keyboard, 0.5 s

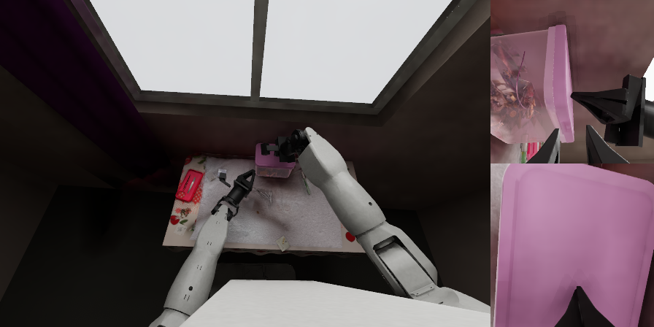R 143 746 435, -27 93 26, -7 -28 96, 0. L 37 753 349, 56 1 83, 5 -100 -2, 19. Base. Head 0 62. Camera 878, 1 89 46, 100 -1 0

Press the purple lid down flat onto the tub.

R> a4 r17 w5 L> a8 s9 x1
